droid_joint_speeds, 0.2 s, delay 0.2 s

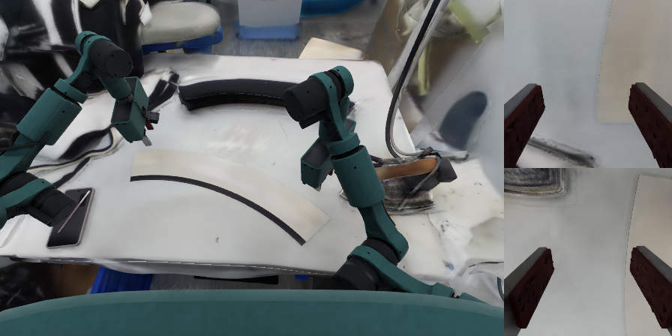R joints 147 -129 74 68 -18 -135 -21, 464 -172 75, -7 -13 -99, -77 64 -3, 48. L joints -140 -86 128 -79 -29 109 46, 623 316 65, 5 0 -100, -99 -10 -5, 50. Base. Head 0 58. Camera 162 0 607, 53 2 -85, 0 -100 -2

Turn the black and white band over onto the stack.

[-0.05, -0.01, 0.01, 0.07, -0.02, 0.00, 0.02, 0.42, 0.00, 0.01, 0.01, 0.00, -0.02, 0.01, 0.04, 0.42, 0.000, 0.000, 0.00, 0.00, 0.00]
